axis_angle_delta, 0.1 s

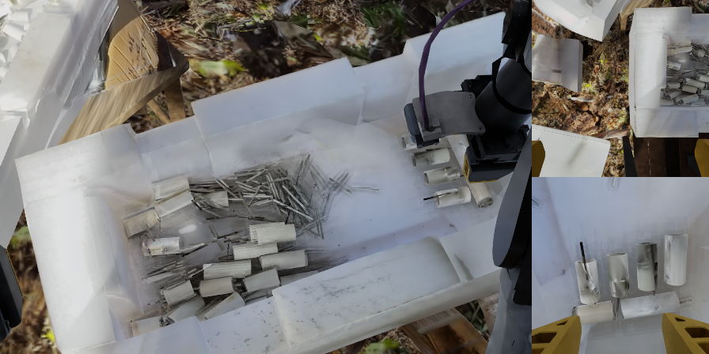R 373 -358 79, 4 19 -98, 98 -18 0, 49. L 279 193 377, 47 -1 -88, 0 -100 2, 93. Camera 67 8 887, 40 -14 -91, -33 -94 0

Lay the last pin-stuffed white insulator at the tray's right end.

right position: -0.4 -0.4 6.9; rotation: 0.24 -0.90 -0.37 6.5; gripper: 5.0
left position: 0.0 0.0 0.0; rotation: -0.43 -0.89 0.15 0.1
